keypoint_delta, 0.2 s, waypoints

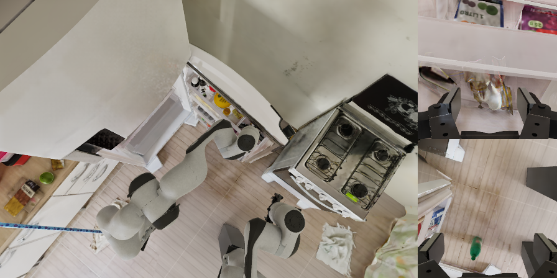R 281 1160 -110, 0 100 3, -36 3 -93, 85. L 231 1255 285, 25 89 37, -83 0 55, 54. Camera 1475, 0 98 18, 100 0 0

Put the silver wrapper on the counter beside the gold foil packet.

L506505499485500501499500507
